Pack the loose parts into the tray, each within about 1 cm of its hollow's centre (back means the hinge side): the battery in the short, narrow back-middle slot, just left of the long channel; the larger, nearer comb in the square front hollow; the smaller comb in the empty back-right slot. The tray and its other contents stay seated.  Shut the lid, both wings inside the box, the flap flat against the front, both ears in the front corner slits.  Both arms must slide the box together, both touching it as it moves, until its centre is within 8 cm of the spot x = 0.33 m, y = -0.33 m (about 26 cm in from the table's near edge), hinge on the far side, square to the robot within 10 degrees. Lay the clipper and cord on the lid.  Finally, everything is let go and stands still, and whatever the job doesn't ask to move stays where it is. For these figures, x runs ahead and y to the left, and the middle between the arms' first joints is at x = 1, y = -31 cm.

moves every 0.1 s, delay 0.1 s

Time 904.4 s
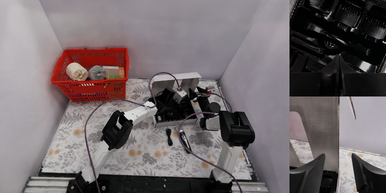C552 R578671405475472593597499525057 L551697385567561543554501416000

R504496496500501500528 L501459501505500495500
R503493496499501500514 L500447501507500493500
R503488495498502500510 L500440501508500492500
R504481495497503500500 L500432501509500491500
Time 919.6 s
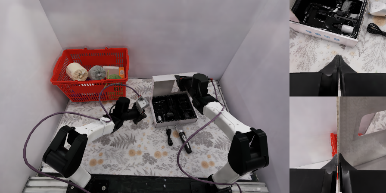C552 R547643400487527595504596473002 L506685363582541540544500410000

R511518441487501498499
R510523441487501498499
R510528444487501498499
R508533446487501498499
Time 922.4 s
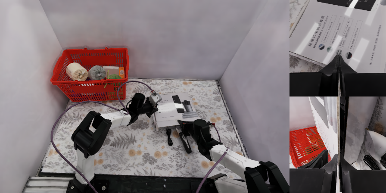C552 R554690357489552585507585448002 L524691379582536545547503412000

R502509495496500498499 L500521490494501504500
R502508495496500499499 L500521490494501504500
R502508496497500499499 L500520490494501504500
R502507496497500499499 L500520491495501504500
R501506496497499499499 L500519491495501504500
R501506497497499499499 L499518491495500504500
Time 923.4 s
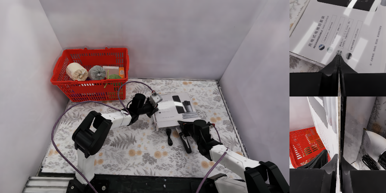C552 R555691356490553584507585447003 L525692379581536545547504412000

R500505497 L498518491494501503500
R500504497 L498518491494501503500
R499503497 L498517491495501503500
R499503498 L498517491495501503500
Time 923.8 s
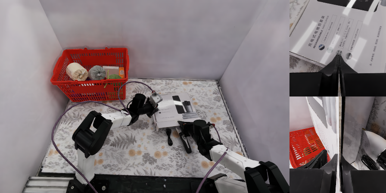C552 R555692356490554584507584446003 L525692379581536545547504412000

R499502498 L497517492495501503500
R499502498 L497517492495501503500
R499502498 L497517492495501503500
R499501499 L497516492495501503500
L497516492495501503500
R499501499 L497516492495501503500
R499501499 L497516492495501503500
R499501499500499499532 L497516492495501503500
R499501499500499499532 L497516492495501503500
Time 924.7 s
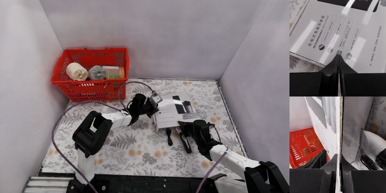C552 R555694354490558581508582443009 L525693379581538544547503412000

R501495492503500500525 L497513493496501503500
R503475494513503502500 L497510494496500502500
R508476484513504502500 L497510494496500502500
R509476479513504502500 L497510494496500502500
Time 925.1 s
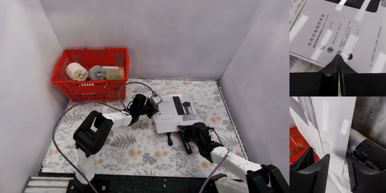C552 R555699345487566574512576435033 L525694379581538544547503412000

R505470494513502496500 L497510494496500502500
R501466508513499491500 L497509494496500502500
R493462518513492483500 L497509494497500502500
R487457525515486477500 L497508495497500502500
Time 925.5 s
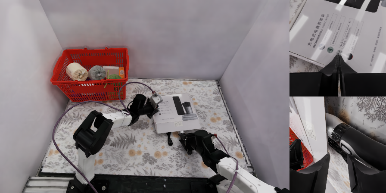C552 R555701335487571569522570432033 L525694379581538544547503412000

R479456528517478471505 L497508495497500502500
R473459529518472468505 L497508495497500502500
R472466529518468465505 L497508494497500502500
R471471530518465464500 L497508495497500502500
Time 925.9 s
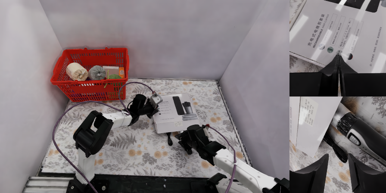C552 R549700333489578561563553443038 L525694379581538544547503412000

R473477532519465465500 L497508495497500502500
R473481534519464466500 L497508495497500502500
R476484536520467470500 L497508495497500502500
R478484538520469473500 L497508495497500502500
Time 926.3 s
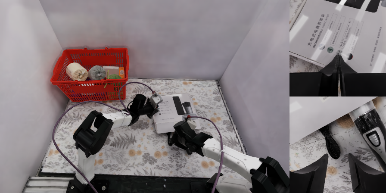C552 R544705330495585553595520477039 L525694379581538544547503412000

R480483540521475480500 L497508494497500502500
R480481542521480485500 L497508495497500502500
R480477542522488494500 L497508495497500502500
R481477540521495500500 L498508495497500502500
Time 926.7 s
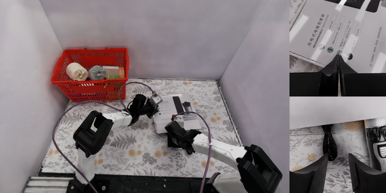C552 R543708330499586551600498505039 L525694379581538544547503412000

R482478539520500504500 L497508494497500502500
R483478539520503506500 L497508495497500502500
R483478538520504506500 L498508495497500502500
R483478538520504507500 L497508495497500502500
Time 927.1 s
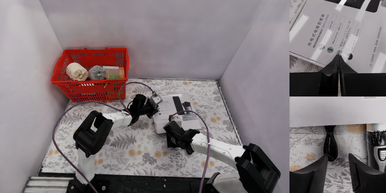C552 R543708330499586552600496509039 L525694379581538544547503412000

R483478538520504507500 L497508495497500502500
R483478538520505507500 L498508494497500502500
R483478536519504507500 L497508495497500502500
R483478534519503507500 L497508495497500502500
R483478534519503507500 L497508495497500502500
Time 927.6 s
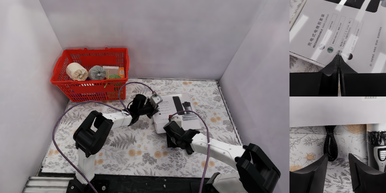C552 R543708330499586552599495509039 L525694379581538544547503412000

R483478534519503508500 L497508494497500502500
R483478534519504508500 L497508495497500502500
R483479534519504508500 L498508495497500502500
R483479534519504508500 L498508495497500502500
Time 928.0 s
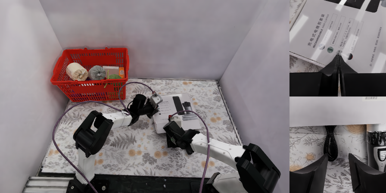C552 R543708330499585552599495510039 L525694379581538544547503412000

R483479533519504508500 L497508495497500502500
R483479533518504508500 L497508495497500502500
R483480530516503509500 L497508494497500502500
R482483525513502509500 L498508495497500502500
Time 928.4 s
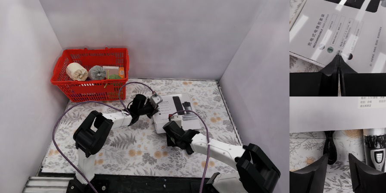C552 R543706334502581558599493507039 L525694379581538544547503412000

R482485520511501509500 L497508495497500502500
R483487516508500509500 L497508495497500502500
R485489512506500508500 L497508495497500502500
R487492508504499507500 L498508495497500502500
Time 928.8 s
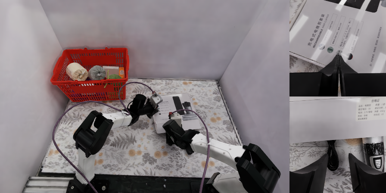C552 R541704337500577564600496506039 L525694379581538544547503412000

R491493505503499505500 L497508494497500502500
R493495503501499504500 L497508495497500502500
R496497500 L497508495497500502500
R497498499 L497508495497500502500
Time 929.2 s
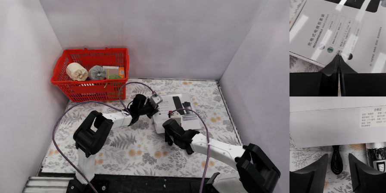C552 R539703339497575566600498506039 L525694379581538544547503412000

R498498499 L497508495497500502500
R498499499 L497508495497500502500
L497508495497500502500
L498508495497500502500
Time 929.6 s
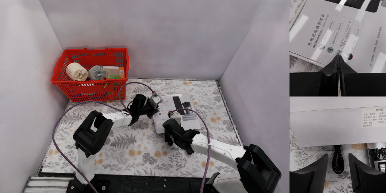C552 R539703339496575565600500507039 L525694379581538544547503412000

L497508495497500502500
L497508495497500502500
L497508495497500502500
L497508494497500502500
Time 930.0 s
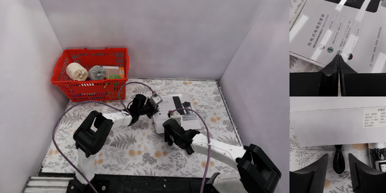C552 R538702339495575565600501507039 L525694379581538544547503412000

L497508495497500502500
R501509499500498499500 L497508495497500502500
R500516500500495499500 L497508494497500502500
R500522500500494499500 L498508495497500502500
R501529498499494498500 L497508495497500502500
R504531496498495497500 L497508495497500502500
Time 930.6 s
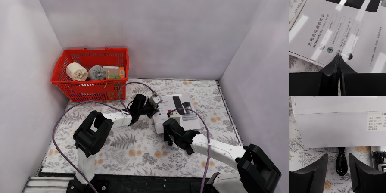C552 R537703340491574567599503511039 L525694379581538544547503412000

R505529496498497497500 L497508494497500502500
R505523497499498497500 L498508495497500502500
R505519498499498497500 L497508495497500502500
R506517497498499497500 L497508495497500502500
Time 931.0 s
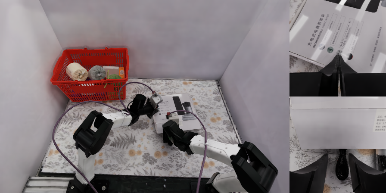C552 R536707340490574567599503513039 L525694379581538544547503412000

R507517495498499496500 L497508494497500502500
R508517495497499496500 L497508495497500502500
R508517494497499496500 L497508495497500502500
R508516495497499496500 L497508495497500502500
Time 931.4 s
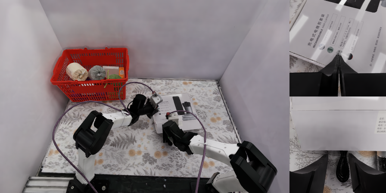C552 R537708340490574566599502513039 L525694379581538544547503412000

R505509497 L497508495497500502500
R502503500 L497508495497500502500
L498508495497500502500
L497508495497500502500
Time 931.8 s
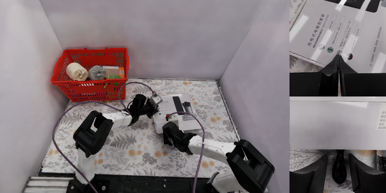C552 R538711339491575565599500514039 L525694379581538544547503412000

L497508495497500502500
L497508495497500502500
L497508495497500502500
L498508495497500502500
L497508495497500502500
L497508495497500502500
L497508495497500502500
L497508494497500502500
L498508495497500502500
L498508495497500502500
L497508495497500502500
L497508495497500502500
L497508495497500502500
L498508495497500502500
L497508494497500502500
L497508495497500502500
R501501499500500500461 L497508495497500502500
R501501499500500500461 L497508495497500502500
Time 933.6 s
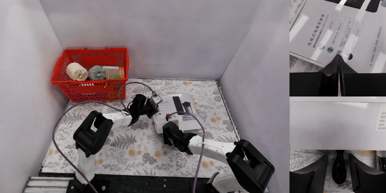C552 R538711339491575565599499514026 L525694379581538544547503412000

R500501498500500500475 L497508495497500502500
R499501498500500501487 L497508495497500502500
R499501498500500501487 L497508495497500502500
R499501498499500500487 L497508495497500502500
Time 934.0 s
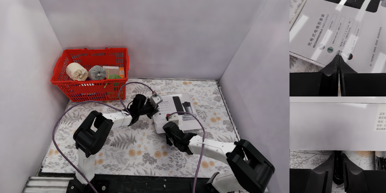C552 R538711339491575566599500514015 L525694379581538544547503412000

R502496484 L498508495497500502500
R504491470 L498508495497500502500
R507491458 L497508495497500502500
R510492452 L497508495497500502500
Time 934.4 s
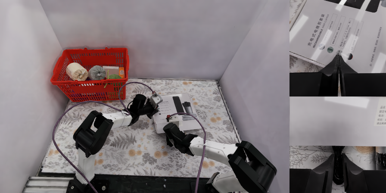C552 R539710333490576564599500516015 L525694379581538544547503412000

R511473467501501500490 L497508495497500502500
R512454481502500500490 L497508494497500502500
R515435509503504501490 L497508495497500502500
R515424531503507501490 L497508495497500502500
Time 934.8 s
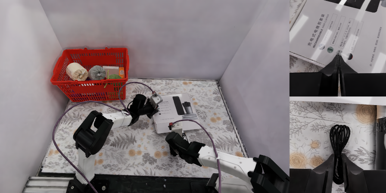C552 R542704323489578562598500518015 L525694379581538544547503412000

R516430555503509501490 L497508495497500502500
R519443564501508500490 L497508495497500502500
R517463568500503498490 L497508495497500502500
R513471572 L498508495497500502500
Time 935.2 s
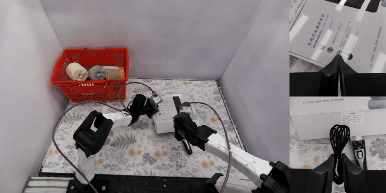C552 R549687343497577564600501503015 L525694379581538544547503412000

R507476577503495500490 L497508495497500502500
R503476582505493501490 L497508495497500502500
R498484585507491501490 L497508495497500502500
R494490588509490502490 L497508495497500502500
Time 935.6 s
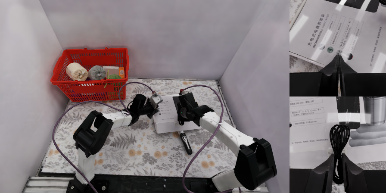C552 R554687365499580560600500503015 L525694379581538544547503412000

R486503574511488502490 L497508495497500502500
R481512560511488502490 L497508495497500502500
R481503539511490502490 L498508495497500502500
R484488530512493503490 L497508495497500502500
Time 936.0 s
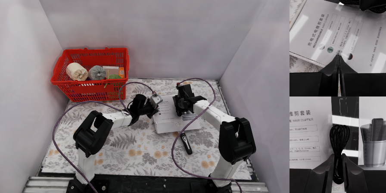C552 R553695381494579561599499510015 L525694379581538544547503412000

R487485521510495503490 L498508495497500502500
R488485518509497503490 L498508495497501502500
R489485517508497503490 L498508495497501502500
R490486516507498502490 L498508494497501502500
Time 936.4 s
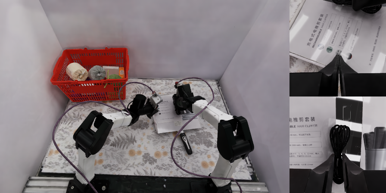C552 R552695383492577563599500513015 L525694379581538544547503412000

R493486513506498502490 L498508495497501502500
R494487511506499502490 L498508494497501502500
R497488507504500501490 L498508495497501502500
R499491504 L498508495497501502500
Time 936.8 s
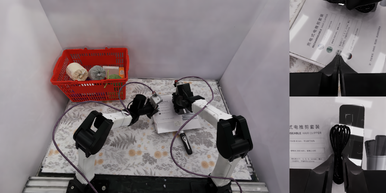C552 R551693386490574566599501515015 L525694379581538544547503412000

R500493501 L498508494497501502500
R501496498 L498508495497501502500
R501500496 L498508495497501502500
R501500496 L498507495497501502500
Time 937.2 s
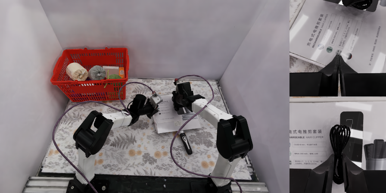C552 R550692387489573567599501515015 L525694379581538544547503412000

R501500496 L498508494497501502500
R501500496 L498508495497501502500
R501500497 L498508494497501502500
R501499497 L498508495497501502500
R501499499 L498508495497501502500
R502498500 L498508494497501502500
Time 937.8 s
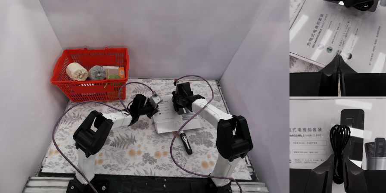C552 R550692387489574566599501515015 L525694379581538544547503412000

R501498500 L498507495497501502500
R501498500 L498508494497501502500
R501498500 L498508494497501502500
R500498500 L498508494497501502500
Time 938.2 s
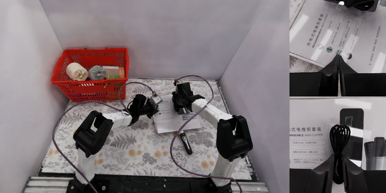C552 R550692386490574566599500515015 L525694379581538544547503412000

R500498500 L498508495497501502500
R499500502 L498508495497501502500
R497503503500499500490 L498508494497501502500
R497505503 L498507495497501502500
R497507503499499499490 L498508495497501502500
R498507503 L498508495497501502500
R498507503 L498508495497501502500
R498507503499500500519 L498508494497501502500
R499507503499500500519 L498508494497501502500
R499507503499500500517 L498508495497501502500
R499507503 L498508494497501502500
R499507503 L498508494497501502500
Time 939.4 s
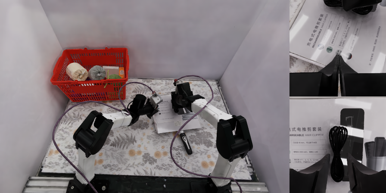C552 R550692386490574566599500515032 L525694379581538544547503412000

R499507503 L498508495497501502500
R499508502 L498508495497501502500
R499495502502499501500 L498508494497501502500
R499480502505500502500 L498508495497501502500
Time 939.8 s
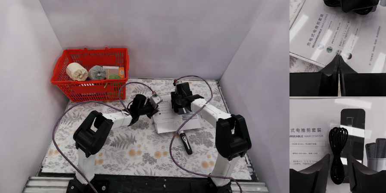C552 R550694387490575565599500515032 L525694379581538544547503412000

R499466502508500503500 L498508495497501502500
R499456502510500504500 L498508494497501502500
R499450502512500504500 L498508495497501502500
R499447501513499504500 L498508495497501502500
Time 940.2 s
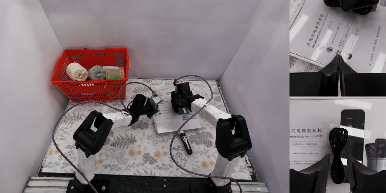C552 R550690387490573568599501515032 L525694379581538544547503412000

R503455483507499503500 L498508494497501502500
R507465465500498501500 L498508494497501502500
R512479440492497498516 L498508494497501502500
R516496419484495496516 L498508495497501502500
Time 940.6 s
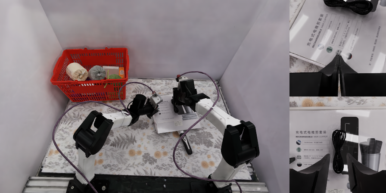C552 R551678384488568572599502515037 L525694379581538544547503412000

R518515406476494494524 L498508495497501502500
R520525403472494493513 L498508495497501502500
R519534403471493493509 L498508494497501502500
R519540402471493493500 L498507495497501502500
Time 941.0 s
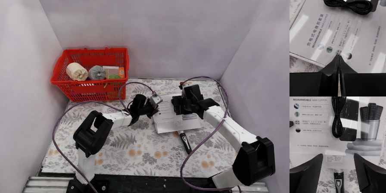C552 R555680361489581558598500518060 L525694379581538544547503412000

R517545415475494494500 L498508494497501502500
R514547430478495495500 L498508495497501502500
R509535454485496498500 L498508494497501502500
R505521470490497499500 L498507495497501502500
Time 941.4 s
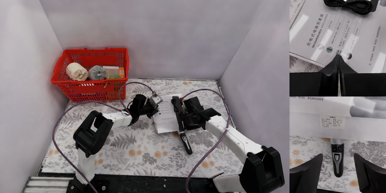C552 R559693342493591540597498523060 L525694379581538544547503412000

R502508482495498501500 L498508494497501502500
R501505485496498501500 L498508494497501502500
R501505485496498501500 L498508495497501502500
R502505485496498501500 L498508495497501502500
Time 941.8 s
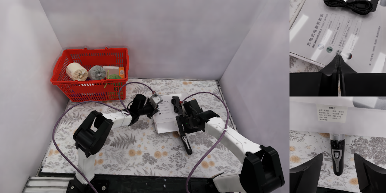C552 R559694340493592539597498523060 L525694379581538544547503412000

R502504486496498501500 L498508495497501502500
R501501490 L498508495497501502500
R501500494 L498508495497501502500
R501501497 L498508494497501502500
